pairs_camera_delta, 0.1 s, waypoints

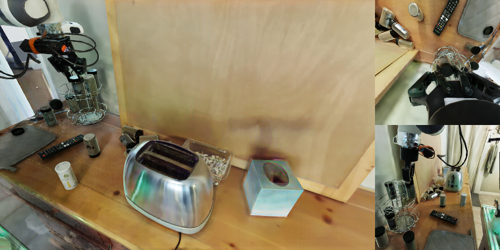R -460 -188 752, -3 72 70, -99 -10 7, 45. Camera 536, 5 -82 -57

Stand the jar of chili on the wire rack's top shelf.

position x=-1 y=+7 z=+7 rotation rx=+0.1 ry=+0.6 rz=+0.5 grip=-40
